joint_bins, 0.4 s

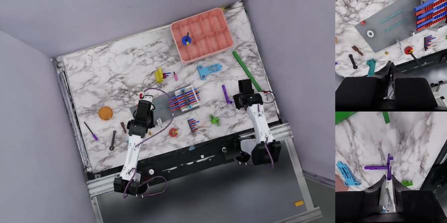R joints -9 81 56 -59 14 82, 244 -348 89, 6 -24 -97, -100 3 -7, 17. L joints -29 93 84 -65 5 -12, 272 134 168, 21 -21 -96, -31 -94 14, 0. Camera 228 49 1462, 5 -1 -100, -29 -96 0

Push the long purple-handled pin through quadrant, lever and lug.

130 128 131 124 128 130 50 128 128 128 128 128 128 0
